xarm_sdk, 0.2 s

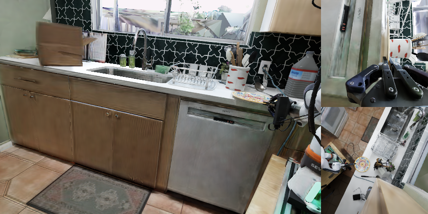R 400 261 20, 54 82 -18, 14 12 98, 7. Camera -715 113 286, 73 59 -35, 66 -75 10
arm.set_servo_cartesian([399.7, 261.3, 20.3, 100.3, -2.6, 146.3])
arm.set_gripper_position(65)

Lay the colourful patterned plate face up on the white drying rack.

arm.set_servo_cartesian([394.1, 272.7, 78.5, 99.2, -2.3, 146.4])
arm.set_gripper_position(2)
